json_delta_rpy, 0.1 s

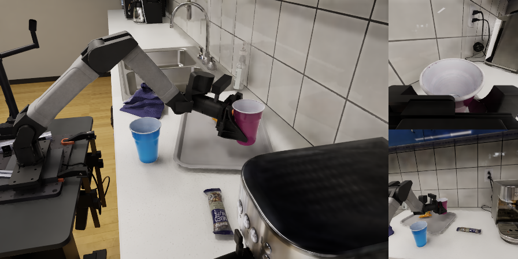R 614 -59 75, 74 -66 -15, -67 -74 -2, 66. Camera 269 -740 524, 22 84 -50, 97 -26 0

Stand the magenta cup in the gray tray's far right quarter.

{"arm": {"position": {"x": -0.1, "y": 0.1, "z": -6.5}, "grip": 0.91}}
